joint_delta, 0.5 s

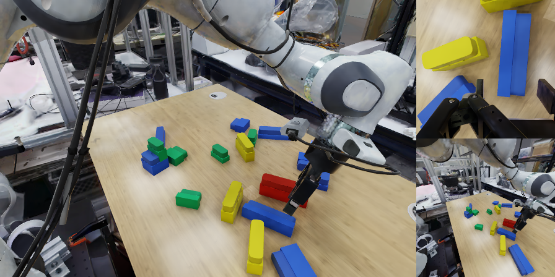R joints -8 46 -10 -81 7 98 43, 571 -169 79, -45 12 -89, 82 46 -35, 64. Camera 220 -395 524, 43 71 -56, 83 -55 -5

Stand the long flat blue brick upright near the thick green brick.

R491545498566516453540501
